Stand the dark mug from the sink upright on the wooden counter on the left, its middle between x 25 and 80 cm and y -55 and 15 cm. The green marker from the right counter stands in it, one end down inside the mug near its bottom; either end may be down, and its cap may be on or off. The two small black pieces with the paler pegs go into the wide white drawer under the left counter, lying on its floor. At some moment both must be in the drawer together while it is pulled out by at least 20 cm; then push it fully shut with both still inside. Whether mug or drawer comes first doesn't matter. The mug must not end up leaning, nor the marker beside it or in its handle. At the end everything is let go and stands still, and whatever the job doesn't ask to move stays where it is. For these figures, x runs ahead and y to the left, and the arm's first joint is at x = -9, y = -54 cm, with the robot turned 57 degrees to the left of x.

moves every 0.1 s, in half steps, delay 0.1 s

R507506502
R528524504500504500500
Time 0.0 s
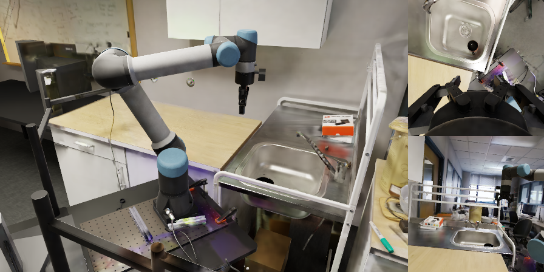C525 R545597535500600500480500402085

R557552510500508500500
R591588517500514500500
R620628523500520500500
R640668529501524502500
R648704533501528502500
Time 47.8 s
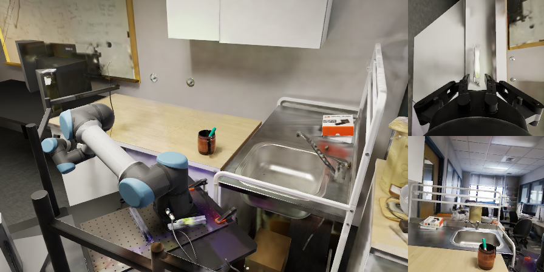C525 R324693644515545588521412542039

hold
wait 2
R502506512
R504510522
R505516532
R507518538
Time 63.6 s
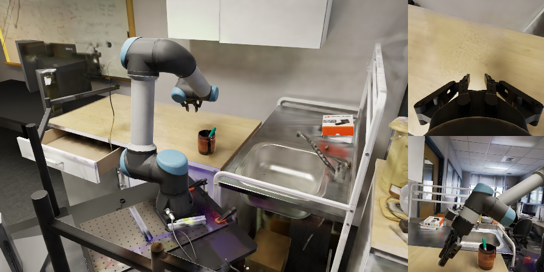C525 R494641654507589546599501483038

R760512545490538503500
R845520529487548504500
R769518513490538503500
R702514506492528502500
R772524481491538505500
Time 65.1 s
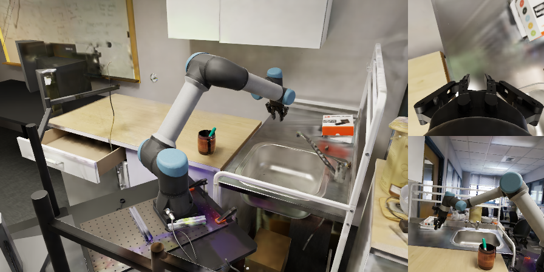C525 R616652641521595522572500430038

R683534379493528506500
R706542344494534508500
R712546322494536508500
R667538352495528506500
R660538346495528506500
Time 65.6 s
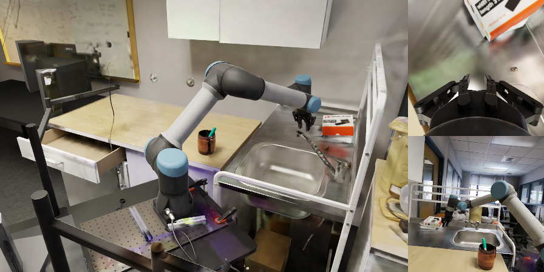C525 R647657620521597516559500419038

R633534360495524506500
R605528385497520505500
R574522419497514503500
R544514451499508502500
R524510474
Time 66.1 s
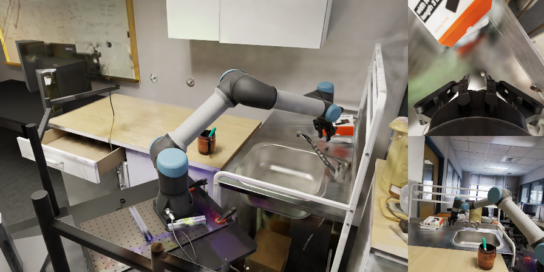C525 R666662601520597511549500413038

R513506488
R507504494
R503504497
R502504499
hold
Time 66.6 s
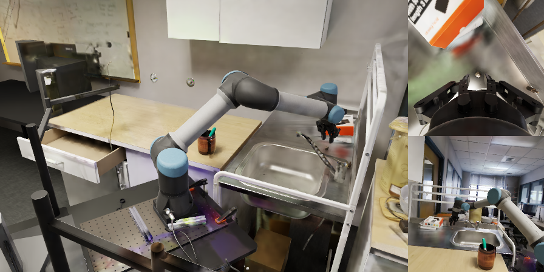C525 R668662598520597511548500412038

hold
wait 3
R500510500
R502522499
R504534499
R506542498
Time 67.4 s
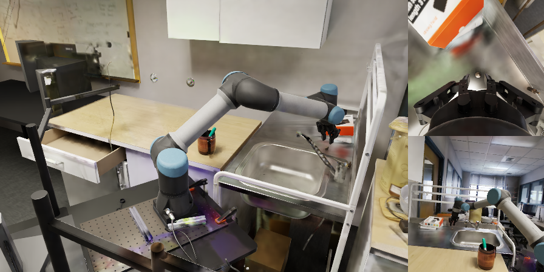C525 R668664598520597511548500412038

R506546498
R503538497
R503536497
R501534498
R502530499
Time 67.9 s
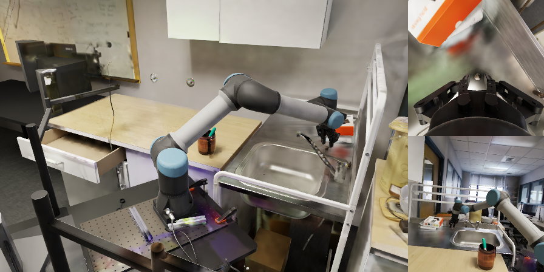C525 R669669598520597511548500412038

R502528499
R500520500
R499514498
R499510498500500500462
R499506498500500500462
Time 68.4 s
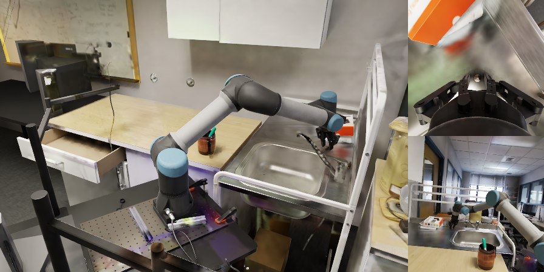C525 R669672598520597511548500412038

R499504498500500500462
R499504498
R499504498500500500474
R500502500500500500484
R500502500500500500484
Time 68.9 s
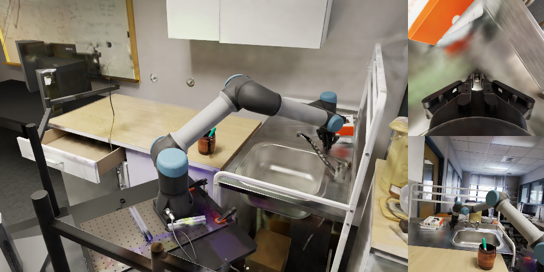C525 R669673598520597511548500412017

R498502499500500500484
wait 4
R498490499
R498478499
R498466499
R500456500
R500446500
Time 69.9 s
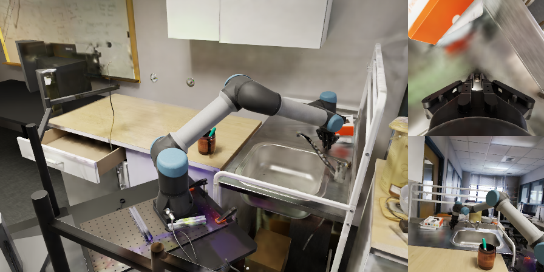C525 R669672598519597511548500412017

R502440501
R502448501
R502458501
R502468501
R502474501
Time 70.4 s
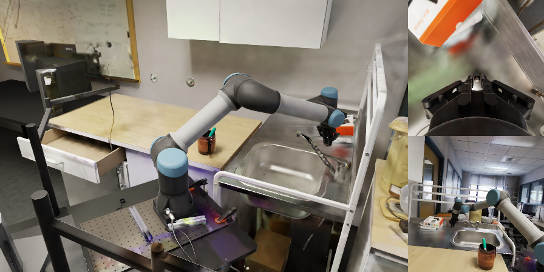C525 R669667598519598511548500412017

R502480501
R502486501
R500494500
hold
hold
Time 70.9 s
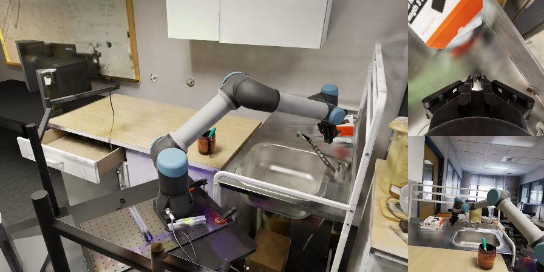C525 R669664598520597511548500412016

R500506500
R500508500
R500506500
R500506500
R500506500
R498506501
R498506501
R492506509
R472502538500496500490
R437498582499490498490
R390492635501482498490
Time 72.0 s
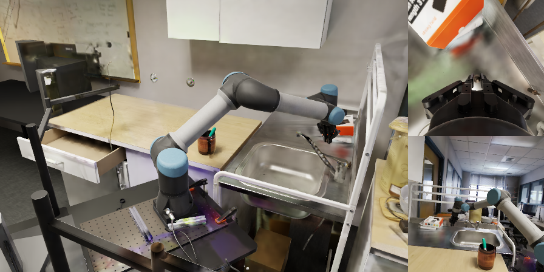C525 R668664599520597511548500412016

R337484689501472496490
R358482661501476496490
R312476694502470493490
R353478644503478495490
R295474680502470493490
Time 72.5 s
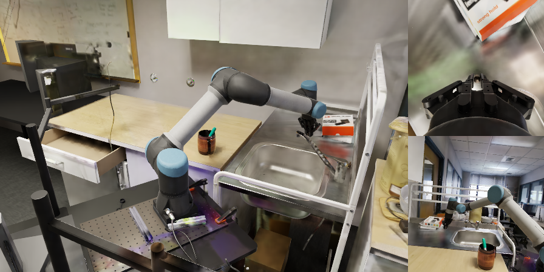C525 R648664622520597514558500419016

R337478639503476495490
R264474675504466493490
R313476635503474495490
R232474666505464494490
R287476626505472494490
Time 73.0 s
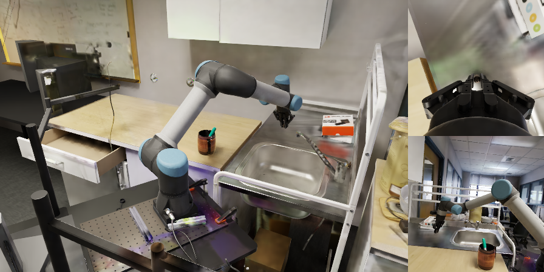C525 R620662646520596518570499428016

R200474648507462494490
R262476611505470494490
R173474623507460494490
R243478589505468494490
R306480564505476496490
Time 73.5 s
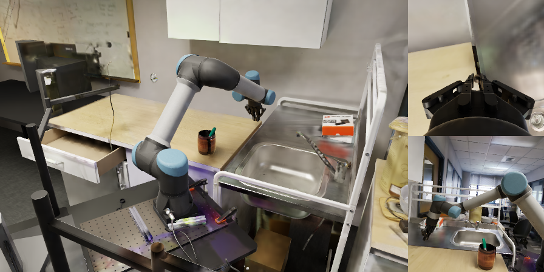C525 R581660666518596523581499441016

R227478565507466496490
R285482548505474496490
R171478546507460496490
R236480531505468496490
R297482519505476496490
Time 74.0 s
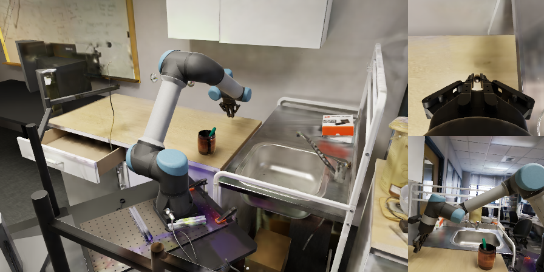C525 R543659675516595528589498455016

R221482502507466496490
R280484497506474498490
R174482472510460497490
R239484472508468498490
R161484434510456497490
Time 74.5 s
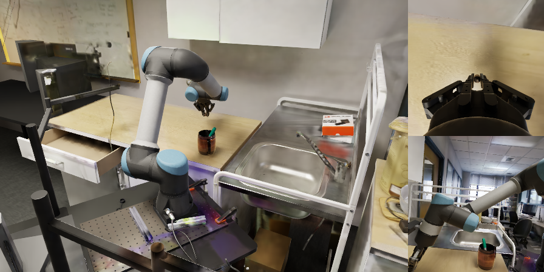C525 R505658676512594533595498470016

R236486441508466498490
R306488452506474498490
R251486416508466500490
R310488429506474500490
R232488378508460500490
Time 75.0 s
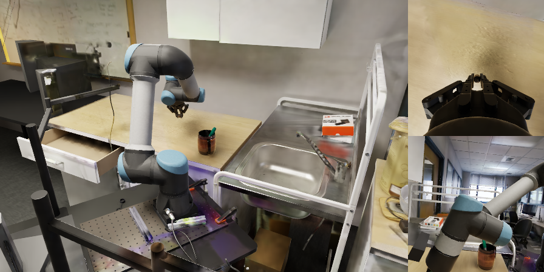C525 R466657668507592537599498487016

R288488398506468500490
R237490347509460502490
R301490378507468502490
R266492330509460502490
R324492367507470502490
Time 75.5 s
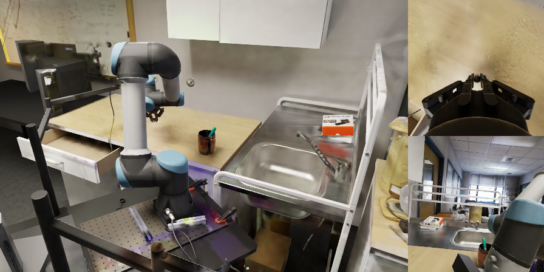C525 R431656650499591541600499506016

R301494322509462502490
R352494361507472502490
R336494321507466502490
R334496295507462504490
R368496331507470502490
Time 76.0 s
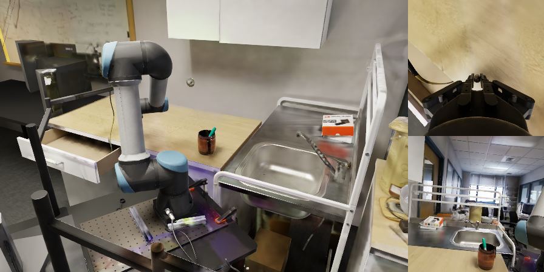C525 R404657627491590543597499523016

R372496315507466504490
R389498316507468504490
R401498321506468505490
R418498339506472505490
R442498375505480503490
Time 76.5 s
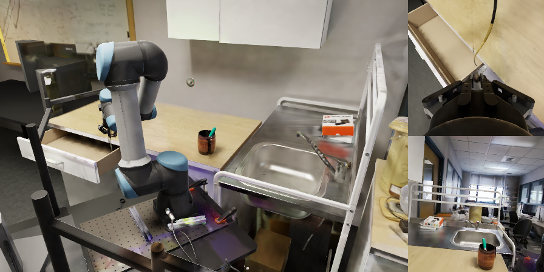C525 R385657599482588543592500539016

R463496417502486501490
R479496452502492501490
R488494474
R494494487
R496494495
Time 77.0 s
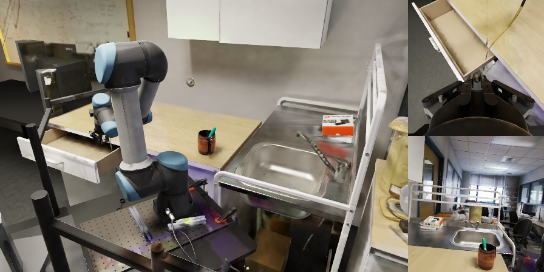C525 R380658587478588543589500546016

R497494497
R498494499
R498494501
hold
hold
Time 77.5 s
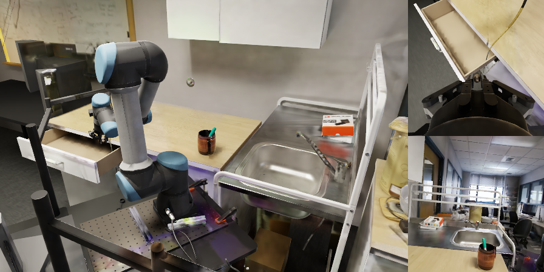C525 R379657586478587543589500546016

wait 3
R491506511498502499490
R469524534493502498490
R435552569486506496490
R398590606479508492490
R367632634472510490490
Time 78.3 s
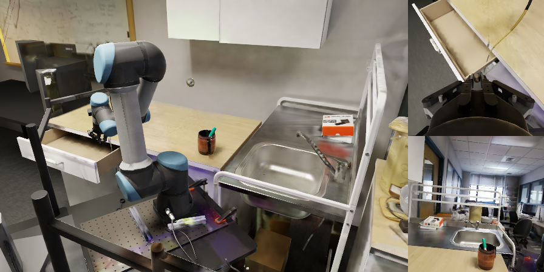C525 R376659590479588541589500545016

R347672646469512486490
R377646614474510489490
R379668605473510487490
R387678590475510487490
R396680579478510488490
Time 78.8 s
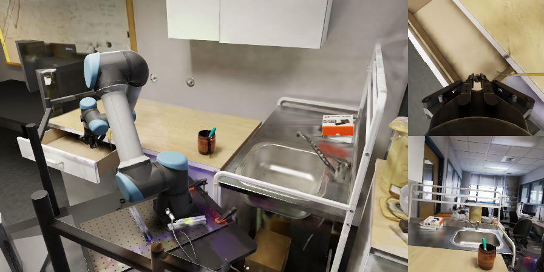C525 R356679609486594530592501540016

R416656561480508489490
R444614537487506491490
R468574520492502494490
R483542507495502497490
R492524502
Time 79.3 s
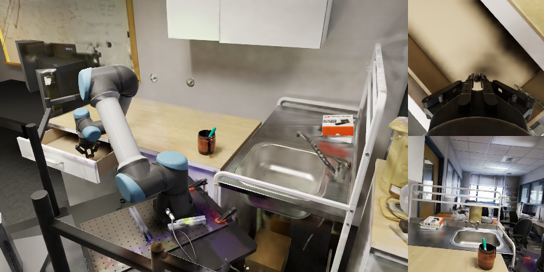C525 R345698618491597522593500536016

R498516499
R499512498
R501510498
R501506498
hold
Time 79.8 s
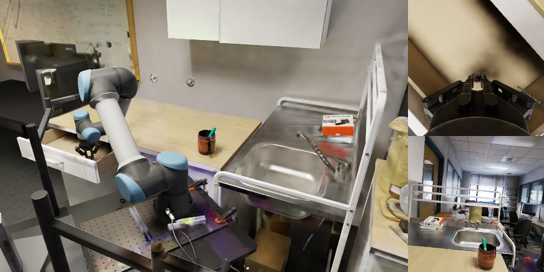C525 R344701618492597521593500536016

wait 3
R500506500
R500514500
R500514500
R500516500
R500516500
R500512500
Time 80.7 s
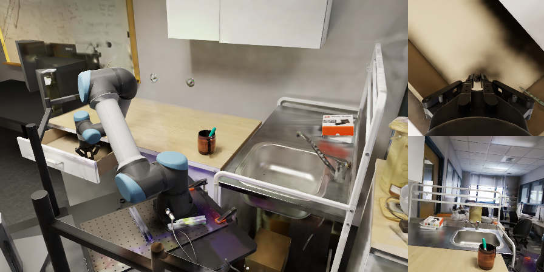C525 R344702618492597521593500536016

R500510500
R500506500500500500520
R500504500500500500520
R500502500500500500520
R500500500500500500520
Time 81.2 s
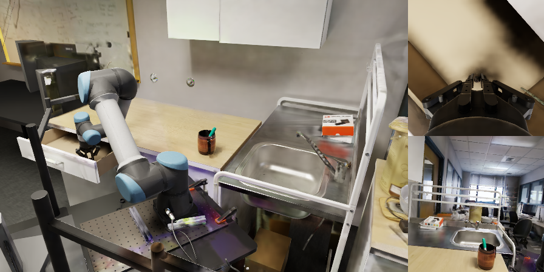C525 R344704618492597521593500536019

R500500500500500500515
hold
hold
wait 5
R500488500500500500505
R500476500500500500505
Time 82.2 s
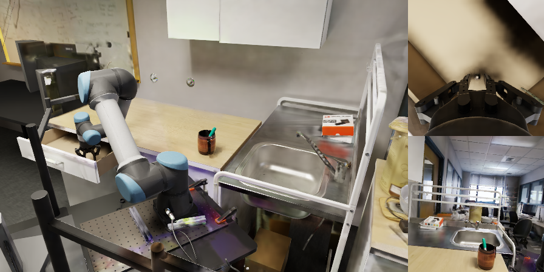C525 R344704618492597521593500536036

R500464500500500500505
R500454500500500500505
R500448500
R500456500
R501468502
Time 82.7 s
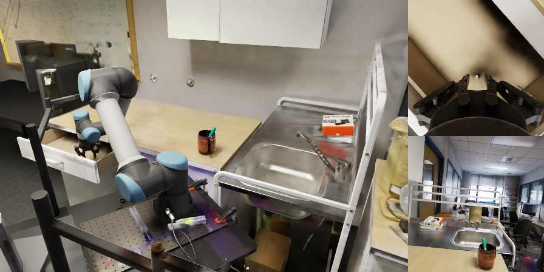C525 R344700618492597521593500536041

R499478502
R499484502
R499488502
R499488502
R499490502
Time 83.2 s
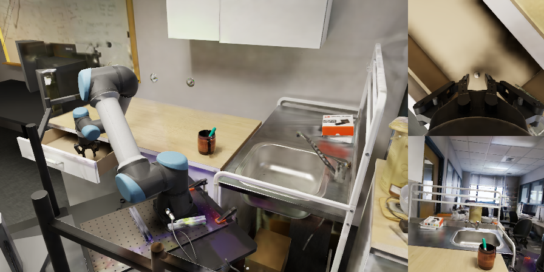C525 R344697617492598520593500536041

R499492502
R499496502
hold
hold
hold
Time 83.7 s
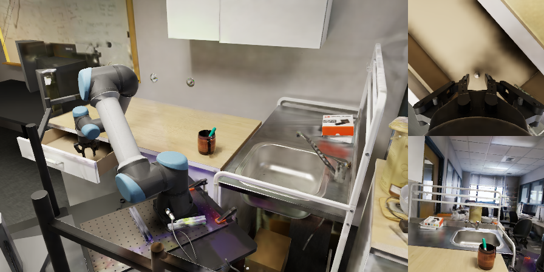C525 R344696618492597521593500536041

hold
R508490493502498499500
R526458482505496503500
R555412461512494507500
R589366434520492511500
R621332403525490513500
R647318377529488514500
R621358395524490512500
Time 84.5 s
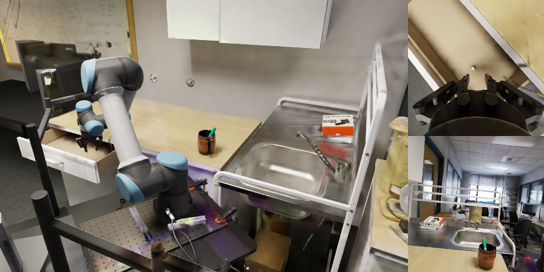C525 R353682611487595527592501539041

R628370383526490511500
R626390377526490509500
R622406378526490509500
R603428396521492506500
R572454426514496504500
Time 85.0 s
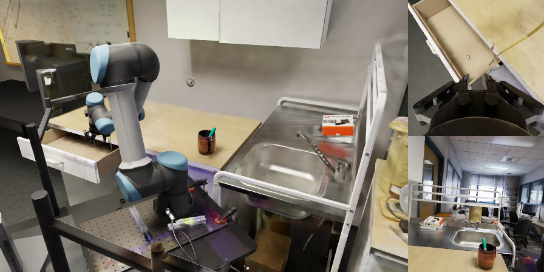C525 R372661594480590539590501544041

R544474453509498503500
R524488476
R513496488
R507500494
R503502497
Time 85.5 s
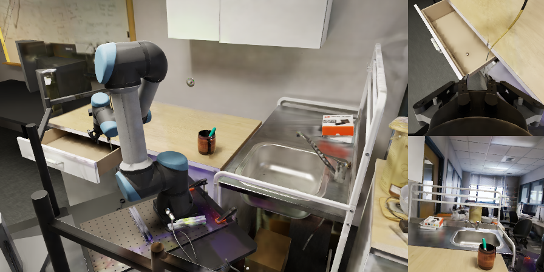C525 R379656586478587543589500546041

hold
hold
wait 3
R505500509
R515500529498506499500
R533498561498516499500
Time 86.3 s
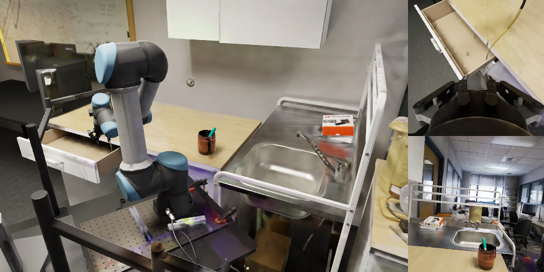C525 R379657586478587544589500546041

R558498602496528499500
R589498643496540499500
R625498682494552502500
R667496715494562502500
R641498673496550501500
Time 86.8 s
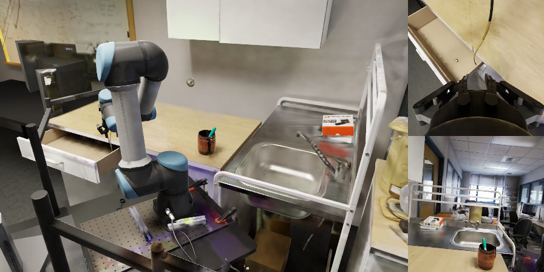C525 R389656602485588545595500531041

R679498688494558502500
R723498703494566502500
R688500661494554502500
R743500678494566502500
R686502628496550501500
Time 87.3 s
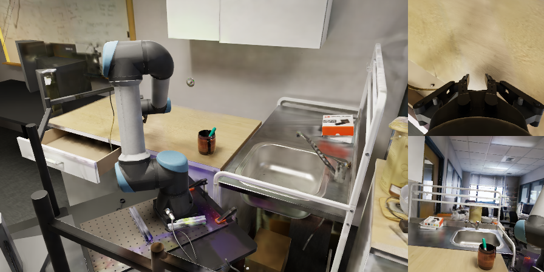C525 R417655631498589546600502501041

R750502645494562502500
R697502606496548501500
R774502621494562502500
R717502590496548501500
R800504596494564502500
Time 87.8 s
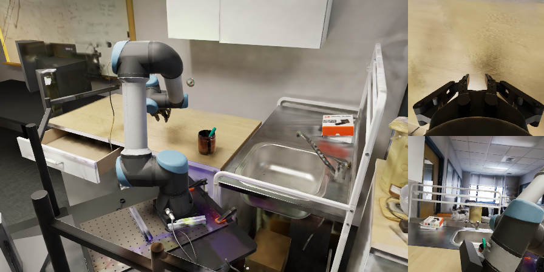C525 R450655651510590543596502472041

R736504569496550501500
R820506565497566503500
R751504544497552503500
R837506531497568503500
R763506515497554503500
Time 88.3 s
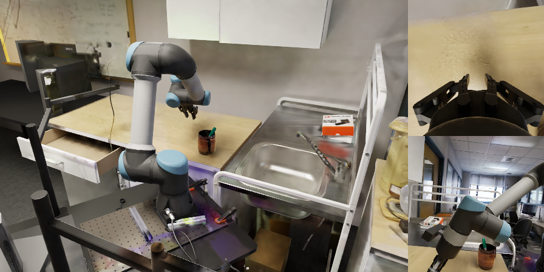C525 R491656662521591536584502445041

R846508493497568503500
R769508486497554503500
R847510453497568503500
R768508455497552503500
R699506461499538502500
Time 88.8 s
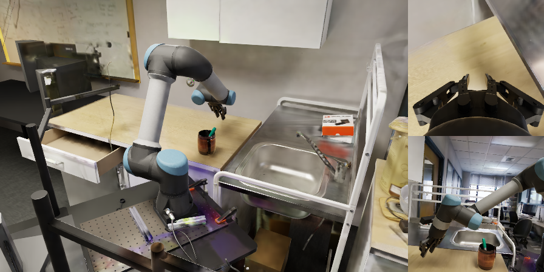C525 R536656662530591527562502422041

R762508428497552503500
R703508439499540502500
R796512388497560503500
R736510404499548502500
R804512351497562503500
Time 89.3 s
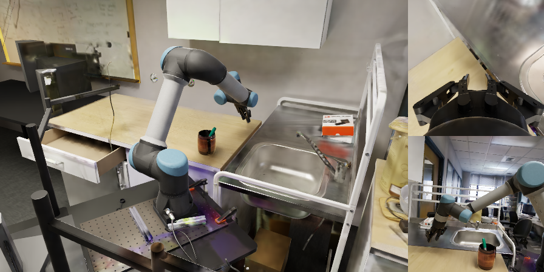C525 R573657652535592518541502409041

R733510378499548502500
R783512323497560503500
R715512359499546502500
R757514304499558502500
R692512347499544502500
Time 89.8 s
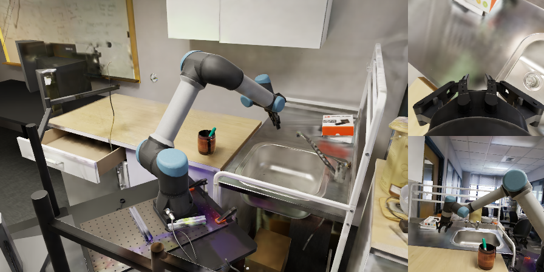C525 R612658631537592507514502401041

R725514295499556502500
R667512339499542502500
R693514292499550502500
R642512341499538502500
R661514299499546502500
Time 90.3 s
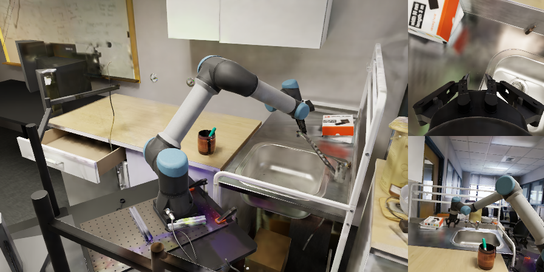C525 R643659605537593497489501401041

R664514274499550502500
R630512315499540502500
R625512302499540502500
R609512313499538502500
R595512328501534502500
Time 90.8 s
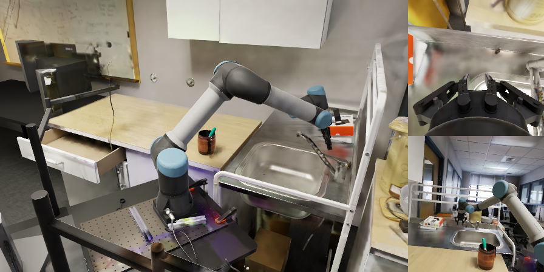C525 R665661575535593488467500406041

R571510362501526502500
R547508405501518502500
R527508444501510502500
R514506471501506502500
R507506488
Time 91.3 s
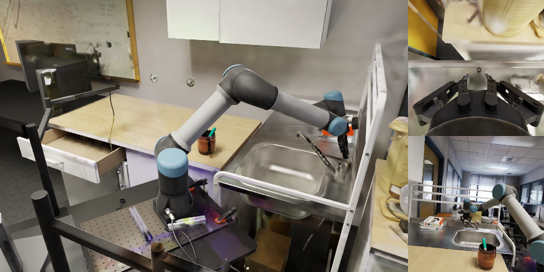C525 R675662556533593484455500411041

R503506495
R502504499
R500504500
hold
hold
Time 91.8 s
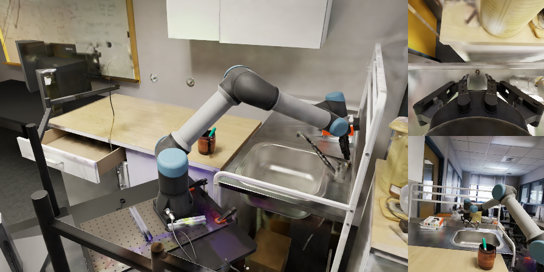C525 R675662555532593484454500411041

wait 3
R502510499
R505522496
R509534495
R510542493
R512546492
R510540493
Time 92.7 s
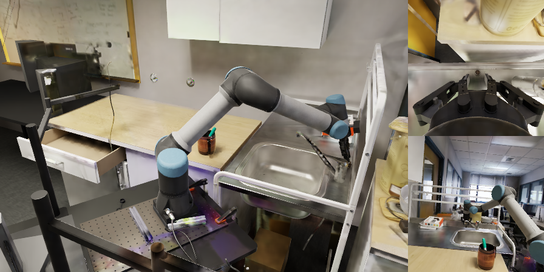C525 R676666555532593484454500411041

R510536493
R508534493
R508528493
R507524494
R505516496
